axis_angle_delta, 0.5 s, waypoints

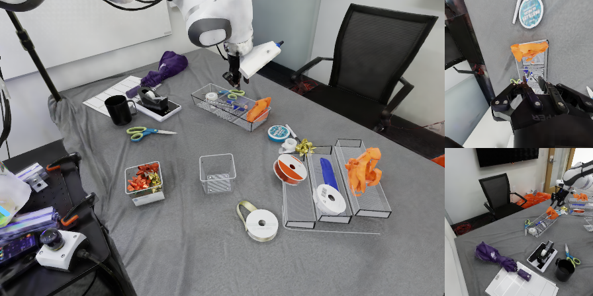R 788 -67 171, 28 24 -93, -96 0 -29, 38. Camera 261 -711 615, 41 62 -67, 81 -59 -5

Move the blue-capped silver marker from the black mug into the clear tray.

position: -0.4 -0.1 0.3; rotation: -0.06 0.92 -0.38 0.5; gripper: 3.8
